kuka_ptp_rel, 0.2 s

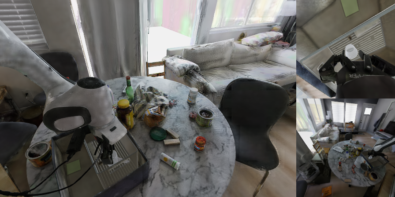R joints -14 14 -9 -142 8 158 19, 430 -201 50, 0 0 -100, 77 64 0, 61. Camera 238 -521 584, 66 47 -59, 58 -82 0

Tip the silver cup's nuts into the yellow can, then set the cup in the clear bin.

PTP_REL {A1 1.29, A2 -4.73, A3 -0.89, A4 -0.73, A5 -2.55, A6 -3.89, A7 1.93}
GRIP(60.8)
